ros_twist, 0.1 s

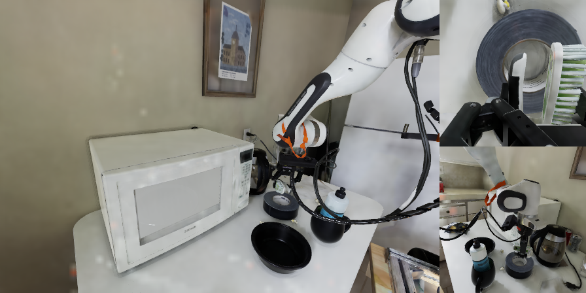R 450 -272 108, 3 0 -100, 85 53 3, 69. Camera 258 462 495, 58 -77 -29, -79 -61 4

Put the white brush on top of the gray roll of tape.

twist: {linear: {x: 0.037, y: 0.032, z: -0.057}, angular: {x: 0.00, y: 0.00, z: 0.00}}
gripper: {position: 0.029}
